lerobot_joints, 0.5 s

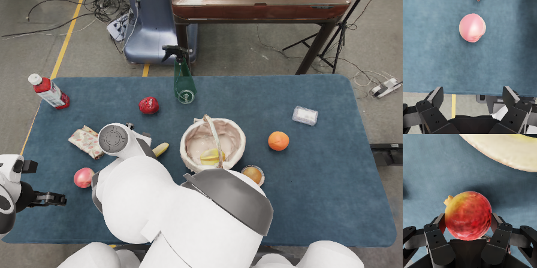R joints 69 37 -16 -115 17 173 97, 440 280 58, 32 25 -91, -94 23 -27, 63. L joints 45 -50 -5 -174 -5 124 -4, 198 423 203, -1 0 -100, 6 -100 0, 85. Camera 138 -35 852, 39 4 -92, 2 -100 -3
{"right_j1.pos": 69.0, "right_j2.pos": 36.6, "right_j3.pos": -16.4, "right_j4.pos": -115.5, "right_j5.pos": 16.9, "right_j6.pos": 173.3, "right_j7.pos": 97.3, "right_grip.pos": 75, "left_j1.pos": 44.9, "left_j2.pos": -49.8, "left_j3.pos": -5.1, "left_j4.pos": -173.8, "left_j5.pos": -4.7, "left_j6.pos": 123.7, "left_j7.pos": -4.3, "left_grip.pos": 100}

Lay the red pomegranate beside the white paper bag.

{"right_j1.pos": 69.3, "right_j2.pos": 37.2, "right_j3.pos": -16.6, "right_j4.pos": -115.3, "right_j5.pos": 17.1, "right_j6.pos": 174.2, "right_j7.pos": 97.9, "right_grip.pos": 100, "left_j1.pos": 44.9, "left_j2.pos": -49.8, "left_j3.pos": -5.1, "left_j4.pos": -173.8, "left_j5.pos": -4.7, "left_j6.pos": 123.7, "left_j7.pos": -4.3, "left_grip.pos": 100}
